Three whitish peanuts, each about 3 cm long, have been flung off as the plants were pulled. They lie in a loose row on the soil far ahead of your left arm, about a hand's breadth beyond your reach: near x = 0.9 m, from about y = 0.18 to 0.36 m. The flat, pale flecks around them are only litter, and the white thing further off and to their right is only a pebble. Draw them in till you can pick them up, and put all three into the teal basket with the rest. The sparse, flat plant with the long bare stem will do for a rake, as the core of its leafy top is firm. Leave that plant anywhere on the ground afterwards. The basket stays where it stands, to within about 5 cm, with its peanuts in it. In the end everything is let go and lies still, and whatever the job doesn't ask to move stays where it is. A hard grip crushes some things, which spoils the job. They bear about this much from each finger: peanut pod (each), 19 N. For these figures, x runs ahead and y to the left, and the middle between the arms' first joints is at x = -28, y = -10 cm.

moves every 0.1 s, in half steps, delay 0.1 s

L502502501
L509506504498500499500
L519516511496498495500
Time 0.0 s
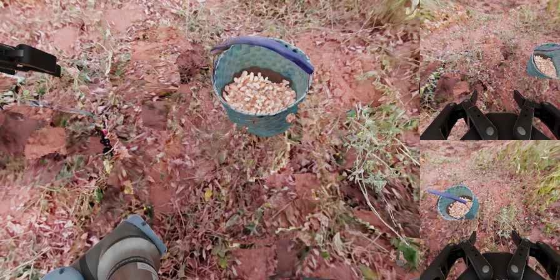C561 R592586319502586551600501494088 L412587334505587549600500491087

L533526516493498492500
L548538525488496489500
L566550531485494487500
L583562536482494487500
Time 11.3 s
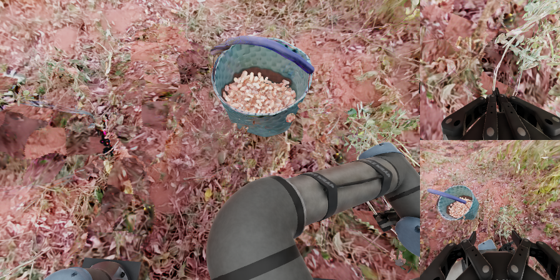C561 R592586319502586551600501494088 L615695286492599515589501545004

hold
hold
hold
hold
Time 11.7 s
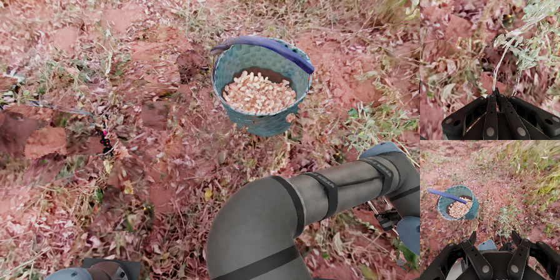C561 R592586319502586551600501494088 L616695286492599515589500545004

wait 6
L496502502
L488502506500504500496
L472502514500508500496
L455498524500514500496
L434496536498518499496
L414496543498524499496
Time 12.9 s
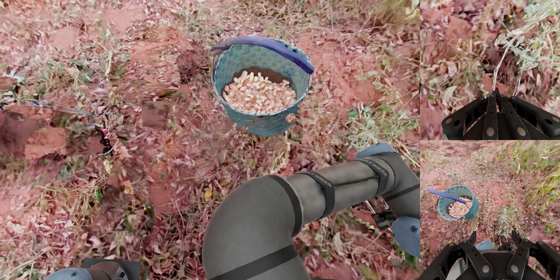C561 R592586319502586551600501494088 L612695287493599515591501541004

L393496548497528498496
L370496549497534498496
L348498545497538498495
L327498540497542498495
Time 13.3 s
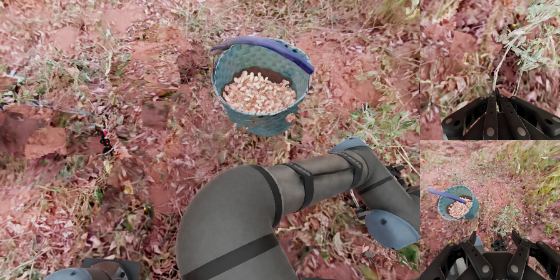C561 R592586319502586551600501494088 L599695292495599515596500529004

L309500531498544496495
L294502520500546497495
L281504508501546496495
L273506492502548497495
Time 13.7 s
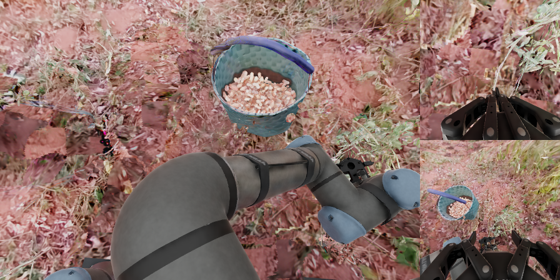C561 R592586319502586551600501494088 L576695296499599514599499511005

L266506478502548497495
L264508464504548498495
L266510450504546498495
L274510439504546498495
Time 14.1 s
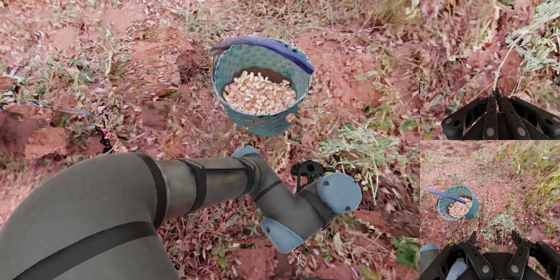C561 R592586319502586551600501494088 L548696293503599515600498491005

L286510433506544499495
L301510426506540499495
L320510425506536499495
L343510427506532499496
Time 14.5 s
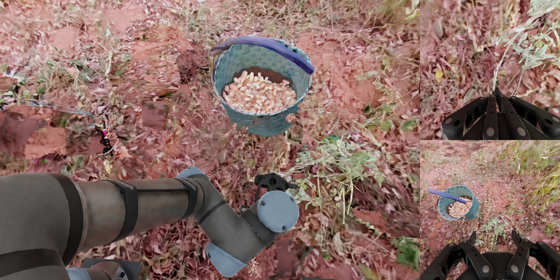C561 R592586319502586551600501494088 L523698285507598516596498473004

L367508435506528499496
L394508445504522498496
L424506459503516500496
L453504473503510500496
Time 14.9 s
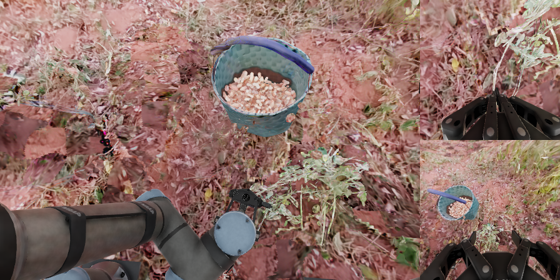C561 R592586319502586551600501494088 L507699278509598517593498463004

L473502486
L488500493
L494500498
hold
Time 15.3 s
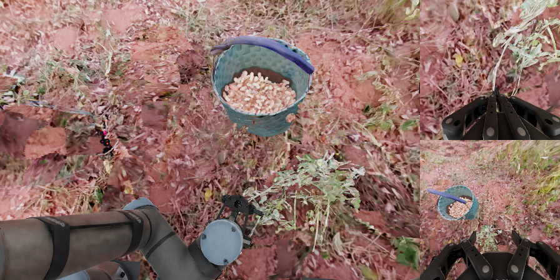C561 R592586319502586551600501494088 L504699276509598518592498461004

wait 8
L499500502
L496500509
L487498521499504502496
L478498536499506502496
L467498552498508503496
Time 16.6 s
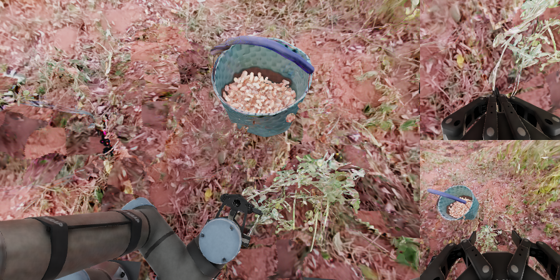C561 R592586319502586551600501494088 L503699277509598518592499460004

L456498567498510503496
L445498581496512505496
L433498592496516505496
L421498601496518505496
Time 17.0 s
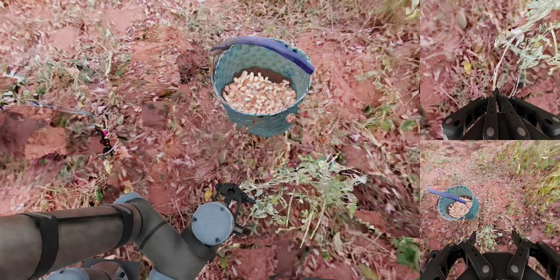C561 R592586319502586551600501494088 L498698286508598517590500456004

L406498607498520506496
L394498611498520506496
L381496611496522505495
L370496610498522503496
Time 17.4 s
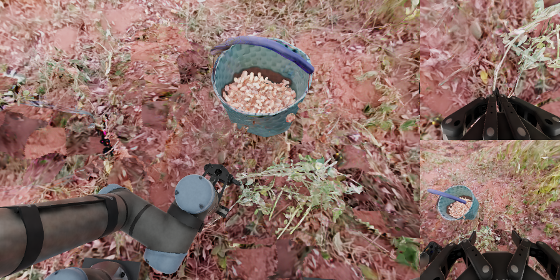C561 R592586319502586551600501494088 L487698299507599515586501449004

L358494606498524503495
L350494601499524502495
L341494592499524502495
L334494584502524501495
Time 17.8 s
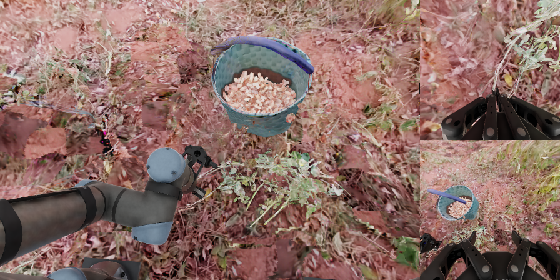C561 R592586319502586551600501494088 L470697313508599513580502440004

L330494574503524500495
L327492564504524501495
L328492552506524499495
L329492541506524499495
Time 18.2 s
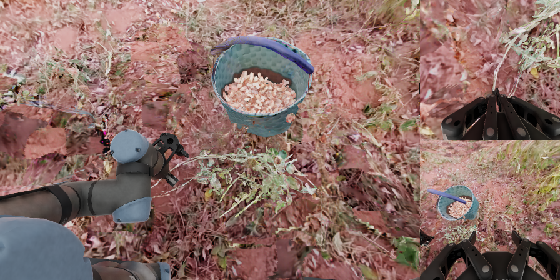C561 R592586319502586551600501494088 L449696322509599514574503433004

L333492532507524500496
L339492521507522500496
L347492512509520501496
L358492505509520501496
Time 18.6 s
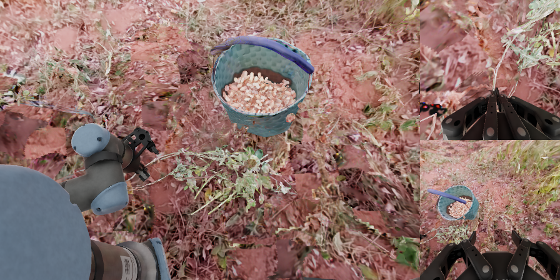C561 R592586319502586551600501494088 L429695326510598516567505426004

L370494499509518501496
L383494494508516503496
L398496490506514502496
L415496487506510502496
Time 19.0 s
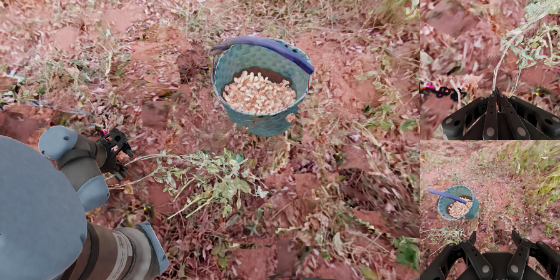C561 R592586319502586551600501494088 L414694326510598519561508421004

L434496489504508501496
L453498490504506501496
L472498494
L485500497
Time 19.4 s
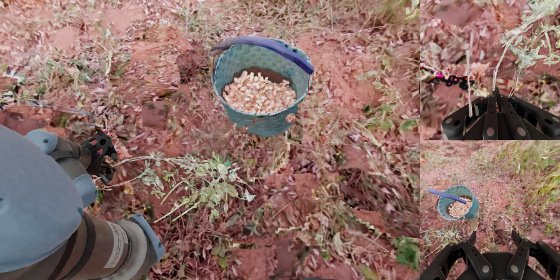C561 R592586319502586551600501494088 L406694325511597520559510420004

L492500497
hold
hold
hold
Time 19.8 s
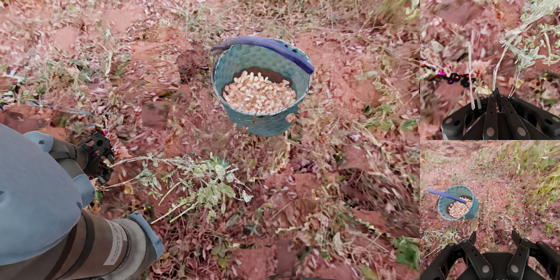C561 R592586319502586551600501494088 L405694324511597521558511419004

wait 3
L500500503
L497498508497494500496
L494496515497488500496
L487494525496480499496
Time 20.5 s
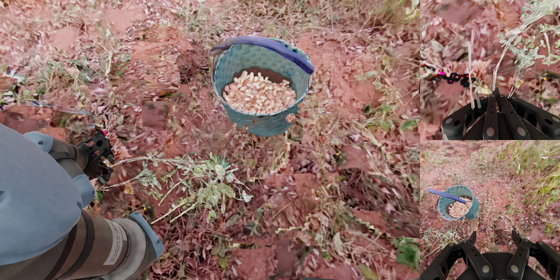C561 R592586319502586551600501494088 L405694325511597520559510420004

L480490535494472498496
L474488546494464498496
L469484556492456497496
L467482565492450497495
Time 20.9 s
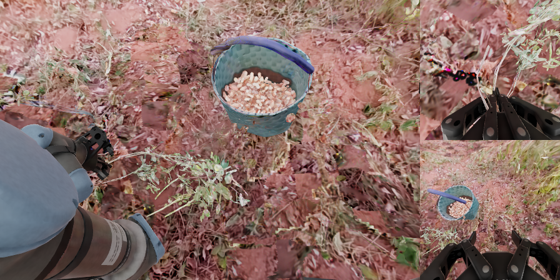C561 R592586319502586551600501494088 L402693329509598519569508428005

L464480576492444497495
L464480583492440497495
L465478588494434498494
L468478595494432498494
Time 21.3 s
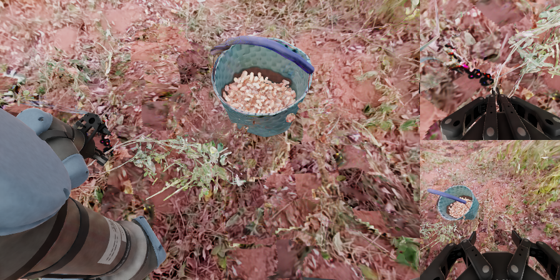C561 R592586319502586551600501494088 L398690338506598518584505445006

L470478599494428498493
L473478604497428498493
L476478607497426498493
L481480607498428499492
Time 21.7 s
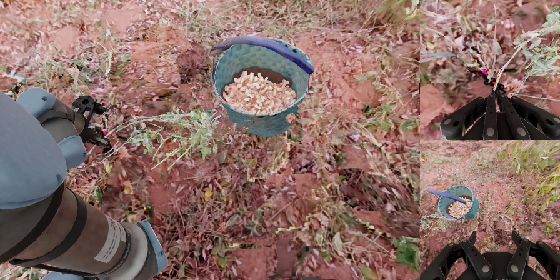C561 R592586319502586551600501494088 L395687350502599517596503472008

L485480605498430499492
L490482602501432498493
L494484597501436498493
L495484591503440500493
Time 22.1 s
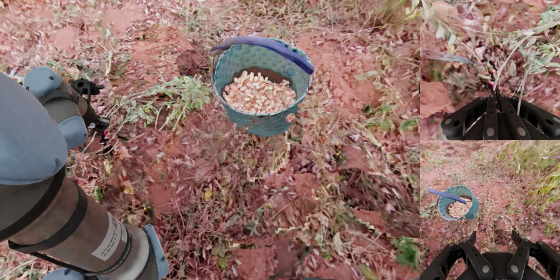C561 R592586319502586551600501494088 L393685362498599516600502501006

L499486583503444500494
L500488574503450500495
L503490564503458500495
L502492551503466500495
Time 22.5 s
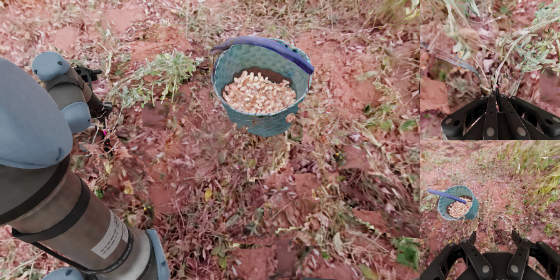C561 R592586319502586551600501494088 L393683372494598517597502524005

L502496538503476500495
L501498526500484500495
L499500514500492500495
L500500507
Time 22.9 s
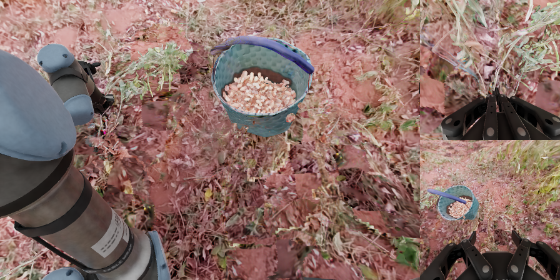C561 R592586319502586551600501494088 L393683376493598517594501533005

L499500504
hold
hold
hold
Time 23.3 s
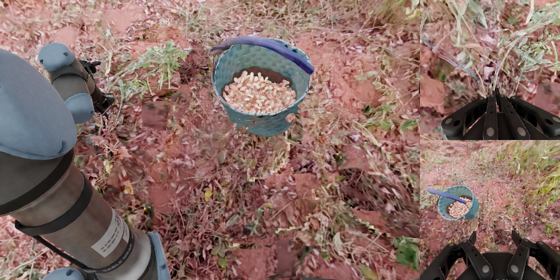C561 R592586319502586551600501494088 L393683376493598516594501534005

hold
hold
hold
hold
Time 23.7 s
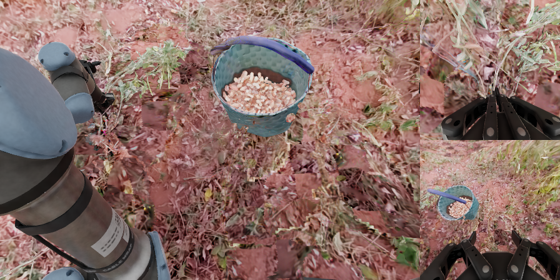C561 R592586319502586551600501494088 L393683376493598516594501534005

hold
hold
hold
hold
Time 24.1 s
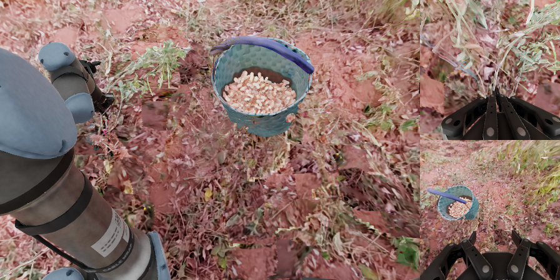C561 R592586319502586551600501494088 L393683376493598516594501534005

hold
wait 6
L502498511
L507496538502502501495
L518494580504504501495
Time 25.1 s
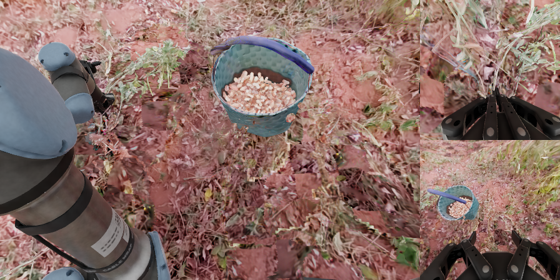C561 R592586319502586551600501494088 L393683377493598517594501534005

L534496629504508501495
L556498677507512500495
L582500716509516501495
L611506745509518501496
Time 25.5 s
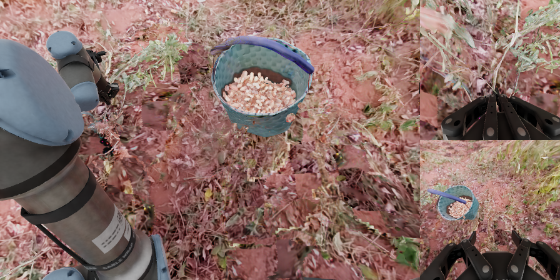C561 R592586319502586551600501494088 L397682394493598520595501530004

L596506694507514500496
L618512701507516500496
L642520703507516500496
L670526711510518500496
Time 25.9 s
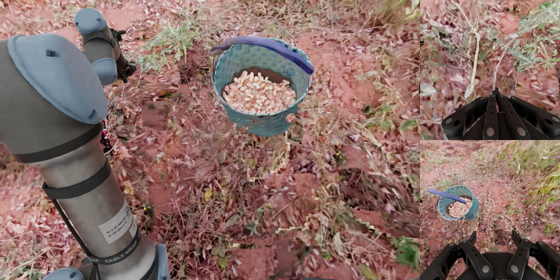C561 R592586319502586551600501494088 L410682419494597524597500524004

L642524666507514500496
L656530656508514499496
L660532640508514499496
L664534628508514499496
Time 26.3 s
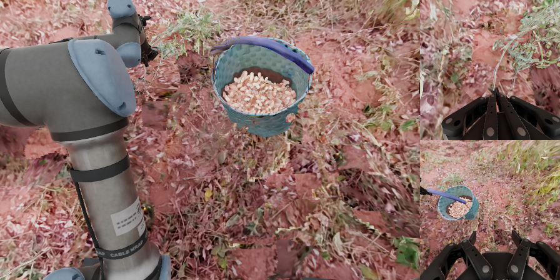C561 R592586319502586551600501494088 L429685441496596528598499517004

L654534611506512499496
L624528581504510498496
L584522551503506500496
L550514529
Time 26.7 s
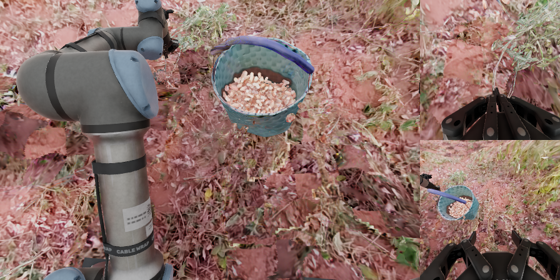C561 R592586319502586551600501494088 L446688454498595531599498513004

L528510513
L514508505
L508506503
L504506501
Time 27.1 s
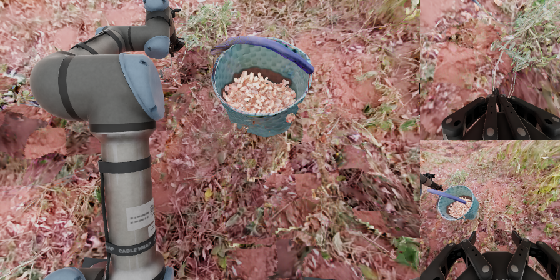C561 R592586319502586551600501494088 L449689455498595531599498512004

L503504500
L501504498
hold
hold
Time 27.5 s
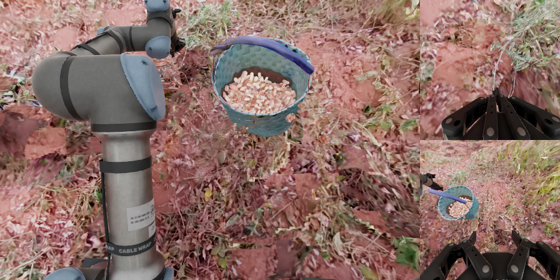C561 R592586319502586551600501494088 L449689455498595531599498512004

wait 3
L502502511500496500496
L505502524503492500496
L508504536504486501496
L511502543504484501496
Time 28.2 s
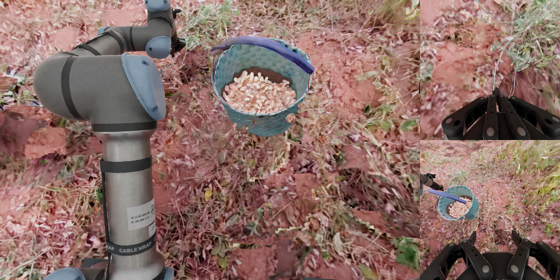C561 R592586319502586551600501494088 L449690457497595531599498514004

L513504547504482501496
L512504548506482499496
L511504545506484499496
L511504545507482500496
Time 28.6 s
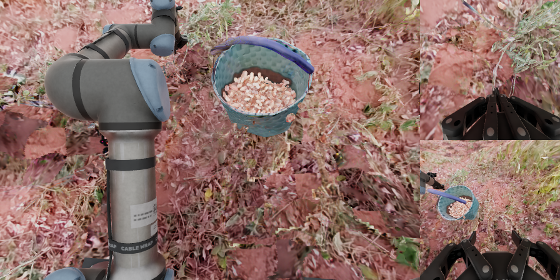C561 R592586319502586551600501494088 L451691462495594533598498521004

L511504545506482502496
L513506547506482502496
L512506548506482502496
L512506548506482502496
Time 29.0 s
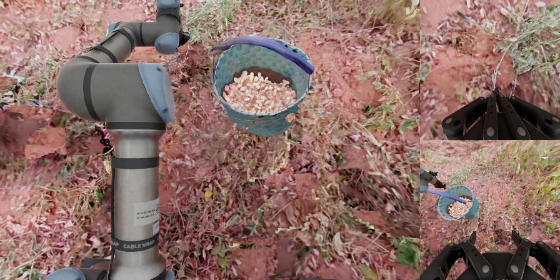C561 R592586319502586551600501494088 L452691468492594534596498528004

L512506548506482502496
L511506545506482502496
L509506546506478502495
L506506546507476500495
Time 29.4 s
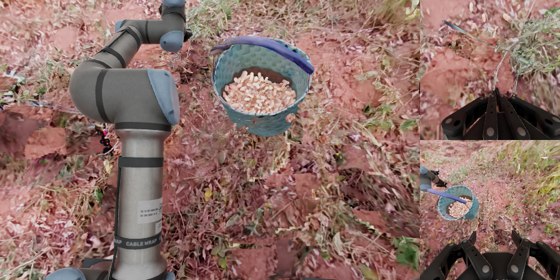C561 R592586319502586551600501494088 L454692473489593536594498535004

L503506547507472500495
L501506546507470500495
L492506541509462501495
L481506536509454501495
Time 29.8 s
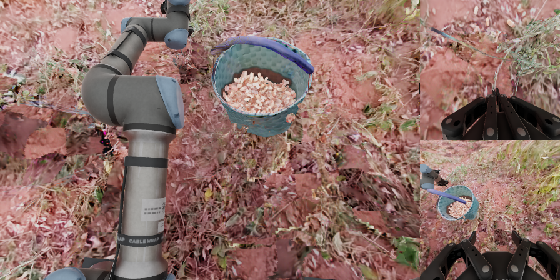C561 R592586319502586551600501494088 L454693479484592537589497546005

L469504525507454500495
L460502518507456500495
L453500510504460501495
L451498506504464501495
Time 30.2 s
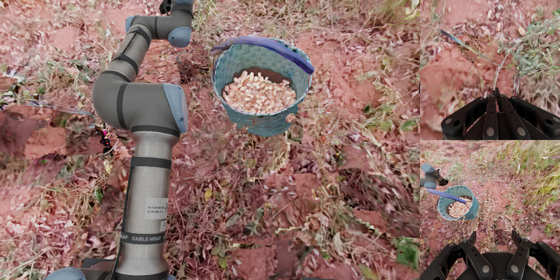C561 R592586319502586551600501494088 L451694481477591536579496561005

L458498504504474501495
L456498500503476500495
L455498497502478501495
L452498495500478500495
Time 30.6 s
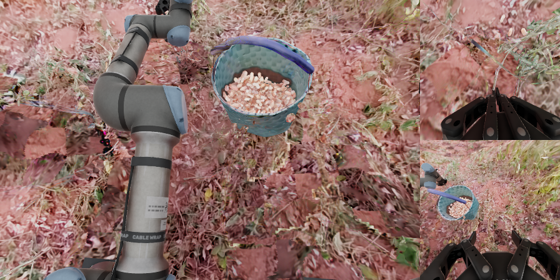C561 R592586319502586551600501494088 L446694481473590534571495570005

L448496494500476500495
L446496493500476500495
L450496493500478500495
L460496483498472496495
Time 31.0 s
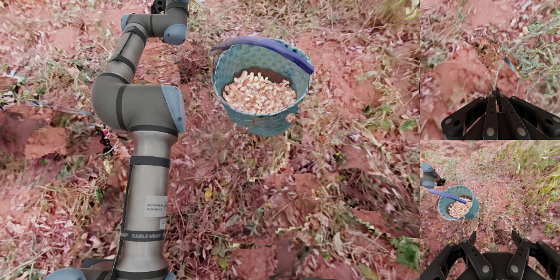C561 R592586319502586551600501494088 L441693481470590531565495576005

L469494475495464494495
L477496473495466494495
L489494467496462492495
L497496463494462491495
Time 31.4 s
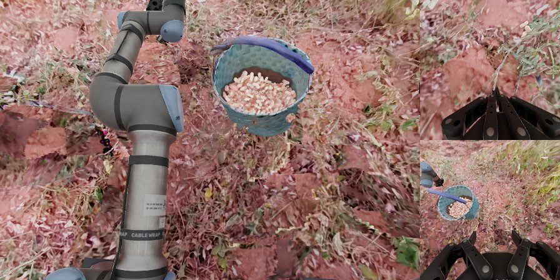C561 R592586319502586551600501494088 L438693478468591526554495584005

L504496461495462489495
L510490460495460489495
L515486459497460488495
L520486460497460488495
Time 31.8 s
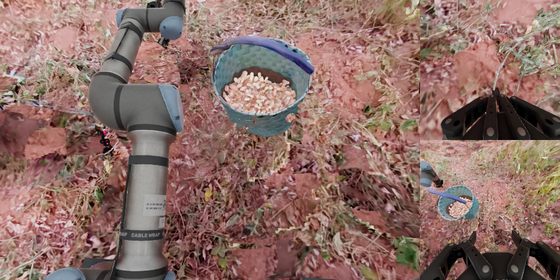C561 R592586319502586551600501494088 L438694473469593518539495592005

L524484461498460486495
L527486460498460486495
L528486461498460486495
L530486462498462486495
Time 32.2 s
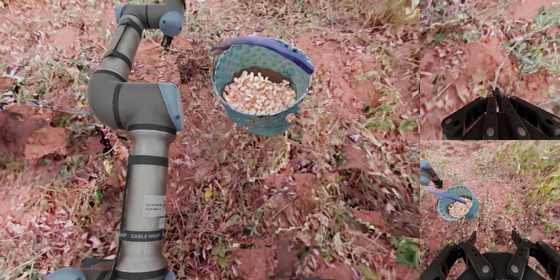C561 R592586319502586551600501494088 L441693468472595512523495597005

L530486462498464486495
L530486462499466487495
L526486467500472490495
L520486465500478493495
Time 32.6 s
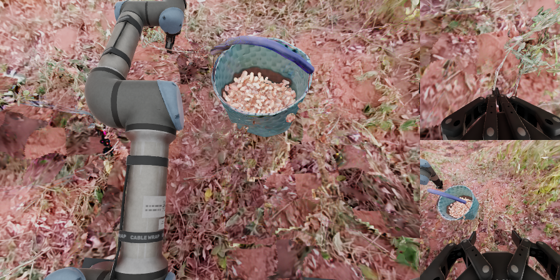C561 R592586319502586551600501494088 L445693463475597507508495600005

L514486463499484494495
L510486460501488496495
L507486456501490496495
L504486454501492496495
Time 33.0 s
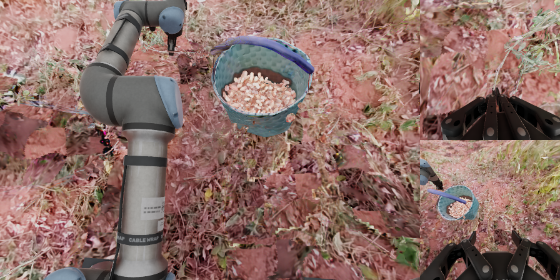C561 R592586319502586551600501494088 L446692458477597504502496600005

L505486452500494497495
L504486461
L502486460
L500486460
